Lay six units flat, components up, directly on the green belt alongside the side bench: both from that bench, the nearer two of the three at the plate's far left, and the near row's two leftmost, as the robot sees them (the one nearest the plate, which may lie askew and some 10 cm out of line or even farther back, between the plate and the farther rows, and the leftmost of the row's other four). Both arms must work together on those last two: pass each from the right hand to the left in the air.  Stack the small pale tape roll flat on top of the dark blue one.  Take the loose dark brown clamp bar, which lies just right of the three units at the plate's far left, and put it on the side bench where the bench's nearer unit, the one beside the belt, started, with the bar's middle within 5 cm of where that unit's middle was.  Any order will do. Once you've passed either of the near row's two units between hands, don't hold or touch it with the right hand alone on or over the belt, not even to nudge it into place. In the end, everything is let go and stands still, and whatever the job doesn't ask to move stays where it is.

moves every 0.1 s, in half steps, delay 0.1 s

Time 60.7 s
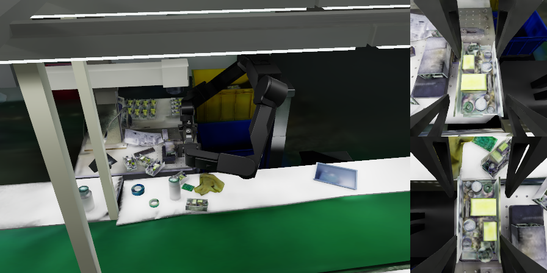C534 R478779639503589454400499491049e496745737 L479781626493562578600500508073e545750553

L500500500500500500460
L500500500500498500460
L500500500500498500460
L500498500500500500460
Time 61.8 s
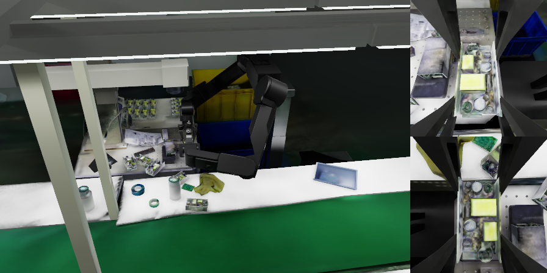C534 R478779639503589454400499491060e496745737 L479781626493562578600500509049e545750553

R498504502502502498510
R498504502
R498504502
R498504502
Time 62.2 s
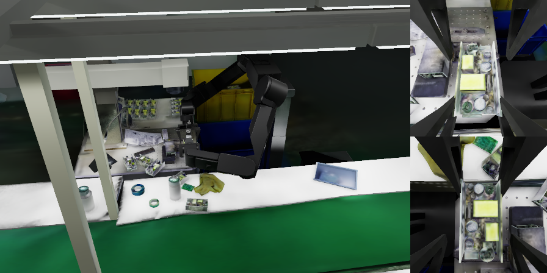C534 R478778639503589454400499491080e496745736 L479781626493562578600500509049e545750553

R498504504
R497492516 L501492486
R495482530 L503484472
R488468563500506502500 L503468442500498500490
R482456591500512504500e503454593 L502456418498496502490
R475464622500530504500e525454623 L494450387496482504490
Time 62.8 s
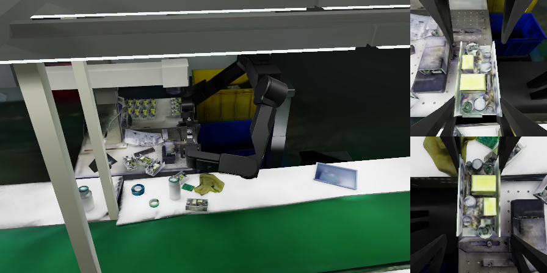C534 R478775645505589454400502493080e497743743 L481778620495561579600498508049e548746548

R475478638503540506500 L490444371500470504490
R489504644500546502491 L495452357498456502490e583428433
R493518638498550500491 L503468360498450500490e592430442
R489522644502554500495 L508472366496450500490
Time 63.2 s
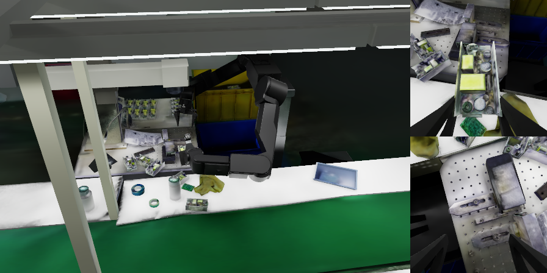C534 R472772671489588455403500523073e506737765 L478769594474561575594499533049e559734537

R485520643502556500500e588476594 L502466370498446502490
R483518641502556502500 L502470370500446502490
R485522643502556500500 L504478368498446502490
R487522641502556500500 L502490366498446500490
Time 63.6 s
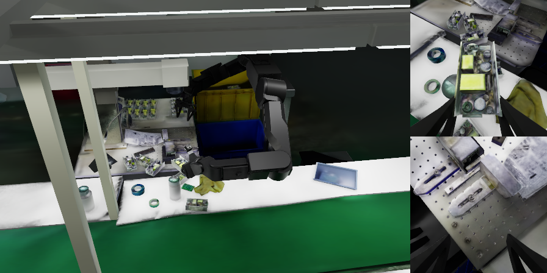C534 R468776698472588462420500560070e522733783 L478765566447562558574499568049e575723530

R487522643504556500500 L502496366498446500490
R485520643502556500500 L499508359498442500490
R485522641502556498500 L500516353498442500490
R482526647504558498500e558488527 L499526357500442500490
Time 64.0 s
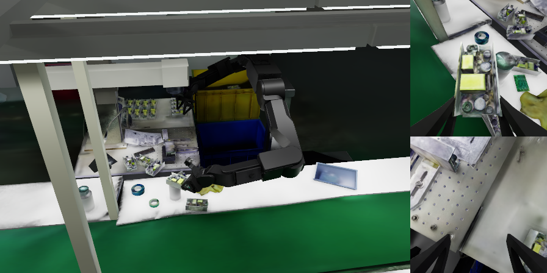C534 R464779724459588476449500586070e536728792 L477766540429562533542500591049e584717528

R480530651504558498500e550494519 L497532355500442500490e509536513
R480538631502550498500 L499542359502442500490e499548516
R479538615504542496500 L499552363504442500490
R483538575502528496500 L494552367502444502490
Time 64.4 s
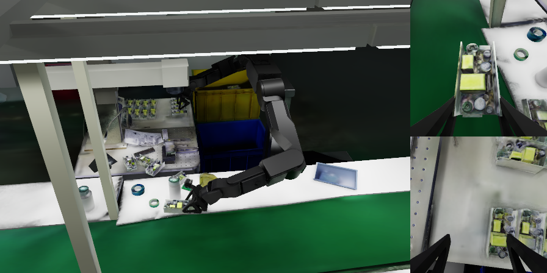C534 R459784748453588491482500598070e543727795 L477774512422563502503500600049e586722530

R488538543502514498500 L492556371500446502490
R498530518500506498500 L495578403502460502490
R503518508 L498596436504472500490
R505510509 L503598468504484498490
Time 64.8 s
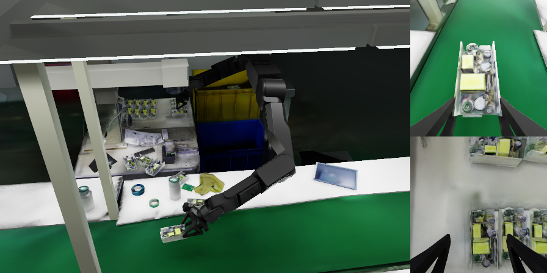C534 R456788755452588496491499600070e543728795 L476785490424561477472501596049e578731533

R505508507 L503586484502492498490
R505508509 L501558492
R505508507 L497536494
R503506506 L494522495
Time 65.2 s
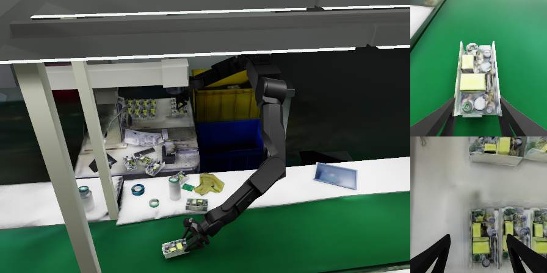C534 R457789755453588497491499600070e544728795 L477801488426563475468500595049e571737537

R502502504 L494518495
L494510497
L494504499
L492496501
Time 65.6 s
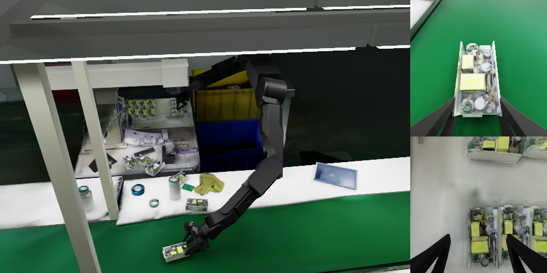C534 R457790756453588497492499600070e544728795 L477805487426563474467500595049e569738537

L490492499
L490492501
L490492501
L492496501
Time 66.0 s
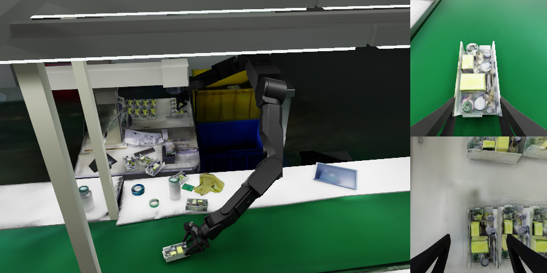C534 R457790756453588497492499600070e544728795 L477805487426563474467500594049e569738537

L494498501
hold
hold
hold
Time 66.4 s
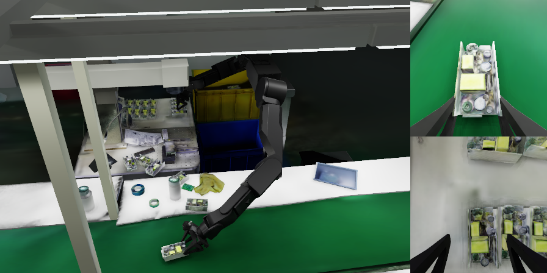C534 R457790756453588497492499600070e544729795 L476804487426562474467500595049e568738537

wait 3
R490508499
R482518498
R476524494
R475518492
R479516492
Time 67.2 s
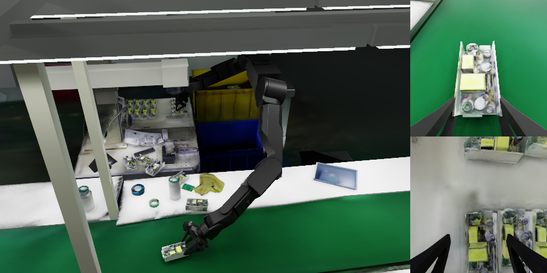C534 R455792756454588497493500600070e543730794 L476804487426562474467500595049e568738537

R482514494
R487508493
R487508491
R487508489
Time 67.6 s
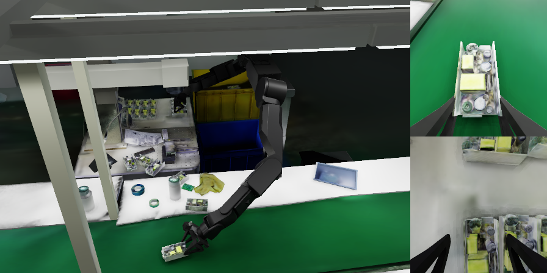C534 R453795756454589497493500600070e541733792 L476804487426562474467500595049e568738537

R485510489
R485508491
R489504493
R493500493
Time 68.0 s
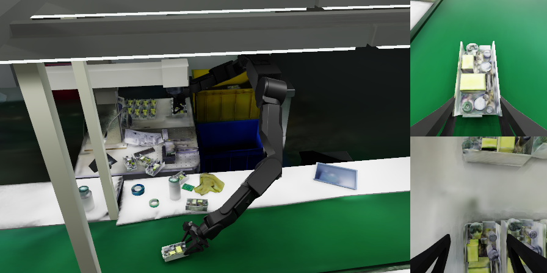C534 R451797756454589497493500600070e540734791 L476804487426562474467500595049e568738537

R495498491
R495498491
R495498491
R495498491
R497498492
